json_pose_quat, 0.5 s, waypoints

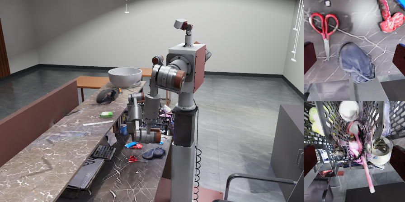R 394 -430 295, 2 -1 -100, 0 -100 1, 84. L 318 131 158, -6 -12 -99, 14 -98 11, 83. Camera -429 1654 1043, 36 -87 -34, -93 -38 0
{"right": {"position": [0.394, -0.430, 0.295], "rotation": [0.003, 1.000, 0.002, 0.010], "gripper": 0.084}, "left": {"position": [0.318, 0.131, 0.158], "rotation": [0.058, 0.995, 0.069, -0.033], "gripper": 0.083}}

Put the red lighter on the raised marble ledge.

{"left": {"position": [0.271, 0.188, 0.074], "rotation": [-0.002, 1.000, 0.022, -0.004], "gripper": 0.084}}
